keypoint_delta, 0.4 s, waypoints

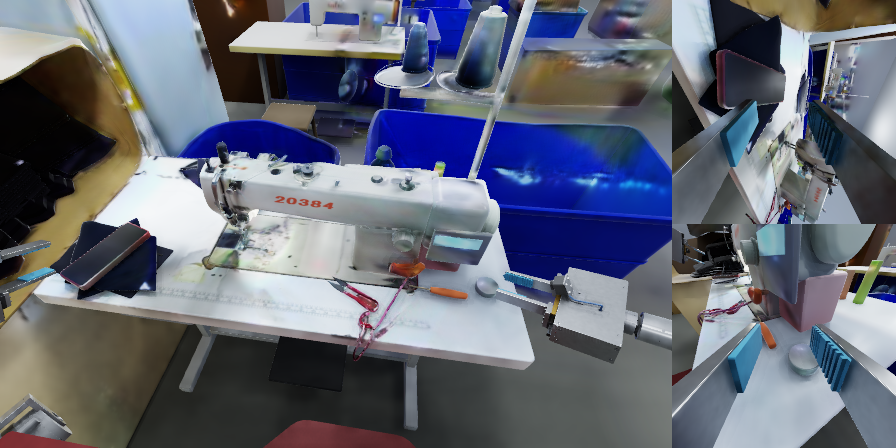R 325 517 340, -77 27 57, 60 3 80, 44. L -534 457 359, 21 48 85, 11 -87 47, 46. Base. Head 9 46. Camera 586, 0 71 70, 100 0 0

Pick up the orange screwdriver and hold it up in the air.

R472497536500543430474538455 L500500500499504498500496502 B500500501 E499500
